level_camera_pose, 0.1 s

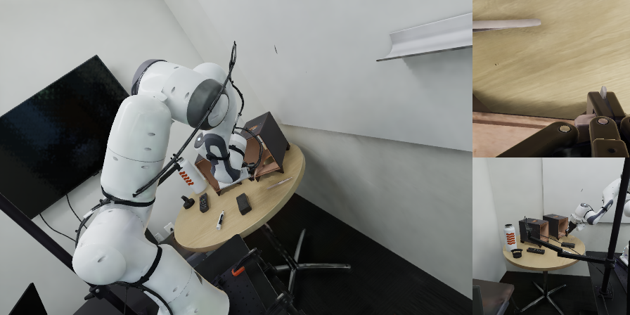R -243 502 1038, 10 88 46, -98 0 21, 4. Camera 579, -22 34 92, 84 54 0
R439626510510588546402500521004

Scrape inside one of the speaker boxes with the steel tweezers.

R439625509510588546402500521000
